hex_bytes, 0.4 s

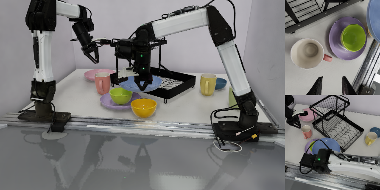R -2 358 945, -2 92 39, 9 40 -91, 3. L -230 309 1193, 43 90 -11, 34 -27 -90, 33. Camera 498, 0 38 92, 100 0 0

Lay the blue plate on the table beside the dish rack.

9FB82282F800905A38FFF76561D82A9187E9A25A5E
